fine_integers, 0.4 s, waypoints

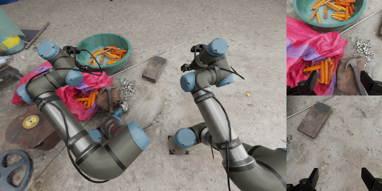R 375 -345 410, 46 0 -89, 1 -100 0, 87. L 368 348 426, 48 2 -88, -1 -100 -3, 87. Camera -199 -45 1006, 55 1 -84, -1 -100 -2
37454,-34546,41040,30514,150,7388,8711,36827,34750,42630,-30205,307,-7667,8743

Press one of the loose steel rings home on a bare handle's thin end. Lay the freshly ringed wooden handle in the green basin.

38055,-31710,38186,30900,2365,6760,4431,36522,35902,40193,-30229,90,-6938,4424
